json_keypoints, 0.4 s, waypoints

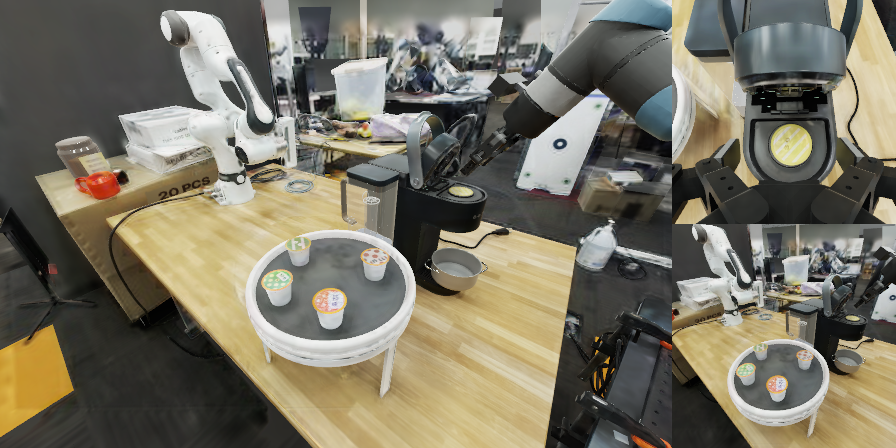R 529 30 337, 55 5 -83, 8 -100 0, 85. Camera 278 600 533, 68 -53 -51, -63 -78 -4
{"arm": {"points": [462.7, 24.4, 436.5, 524.9, 82.0, 336.8, 533.2, -22.4, 336.6]}}

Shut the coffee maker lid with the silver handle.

{"arm": {"points": [463.8, 23.6, 492.1, 519.4, 80.1, 387.9, 527.5, -24.4, 388.2]}}
